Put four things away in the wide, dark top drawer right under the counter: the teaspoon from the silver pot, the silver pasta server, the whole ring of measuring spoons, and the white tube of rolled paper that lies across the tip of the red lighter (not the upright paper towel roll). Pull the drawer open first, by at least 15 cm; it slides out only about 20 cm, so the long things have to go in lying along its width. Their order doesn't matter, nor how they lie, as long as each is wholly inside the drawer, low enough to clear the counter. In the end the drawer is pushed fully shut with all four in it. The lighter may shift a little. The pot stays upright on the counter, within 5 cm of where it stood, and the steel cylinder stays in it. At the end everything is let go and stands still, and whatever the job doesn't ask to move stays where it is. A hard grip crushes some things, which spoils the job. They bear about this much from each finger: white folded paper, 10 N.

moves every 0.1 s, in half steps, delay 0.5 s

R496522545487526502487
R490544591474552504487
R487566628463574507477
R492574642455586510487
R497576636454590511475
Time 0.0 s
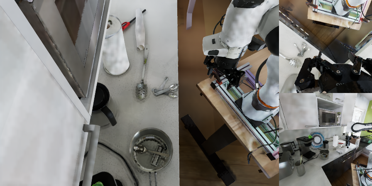C564 R574678348509599487562485423088e686611377

R497574628454590511484
R493576624454590511474
R490578623454590511481
R489580624457588509485
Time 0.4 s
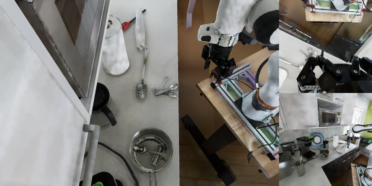C564 R571685362503597476542477412070e689612376

R488584627459584505495
R488586627461578504500
R488588627462576503500
R490590626465570503500
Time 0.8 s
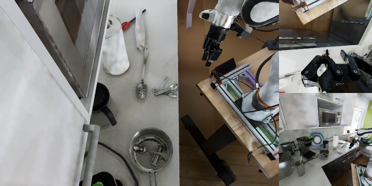C564 R571695382485590459507460409046e694614373

R489588624467566502500
R489584624470564502500
R489582624471562504500
R491582627471562504500
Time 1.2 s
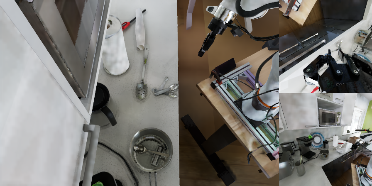C564 R570709404457577452469438428031e692614376

R492586629469564505500
R491588630469566508500
R486588631465568510500
R482558592472548513500
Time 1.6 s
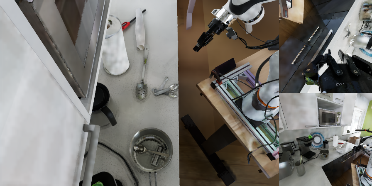C564 R570723421439567458449426456031e686614385

R478530555479530512500
R477508529488516511500
R481498521493510507500
R485496516495506504500
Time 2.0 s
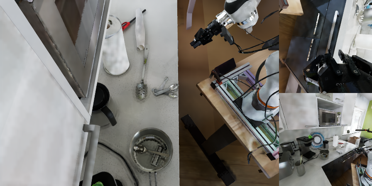C564 R571737440428563472438423485031e684620397

R487496517497504502500
R489498513
R493500507
R497502502
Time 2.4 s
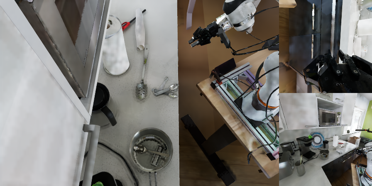C564 R571743447422558478440420501031e687628405

hold
hold
hold
hold
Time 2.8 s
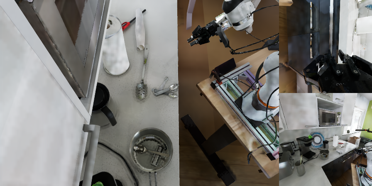C564 R569743449421557479441419504031e687629406

hold
hold
R485514496
R467528492
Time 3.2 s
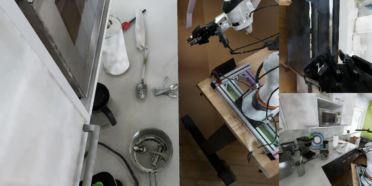C564 R569743449420556479441419504031e687630407

R449540485
R438546483
R434548484
R436548487
R439548490
R438548493
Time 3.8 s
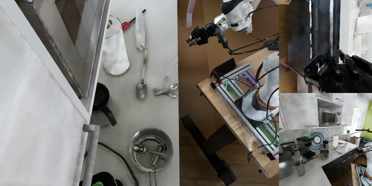C564 R567745448421557479441420504031e686631409

R456532497
R472518503
R489506508
R498498511
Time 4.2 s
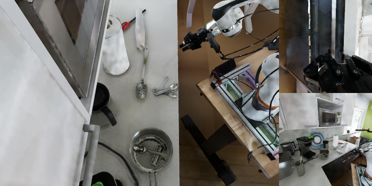C564 R558752445422558478440420504031e682638417

R501496512504500502469
R500496507504500502469
R501496502501500502472
R502498499500500500481
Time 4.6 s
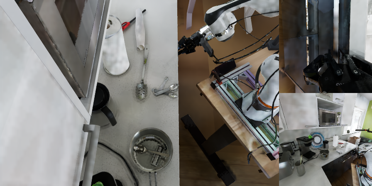C564 R551757443421557478440420505031e678644422

R542502497500500500484
R580502494500500500484
R616502493500500500484
R645502492
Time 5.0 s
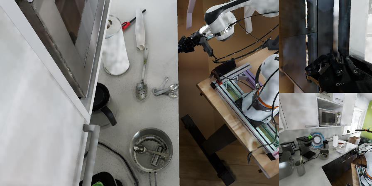C564 R551757444420557479441419504018e679645423

R661502490
R665502489501500494490
R661502490501498492490
R653502490502498489490
